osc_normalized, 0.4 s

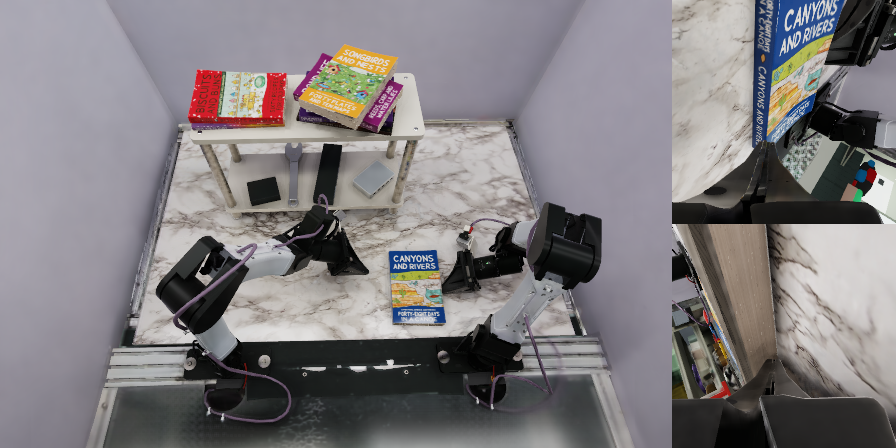R 174 -248 13, 3 86 -50, -2 -50 -86, 0. L 210 -33 73, 10 -82 -57, 10 -56 82, 0. Camera -146 52 945, 49 -2 -87, -3 -100 0

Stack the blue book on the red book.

[0.000, 0.000, 0.000, 0.000, 0.000, 0.000, 1.00, -0.064, -0.076, -0.187, -0.005, 0.006, -0.090, 1.00]
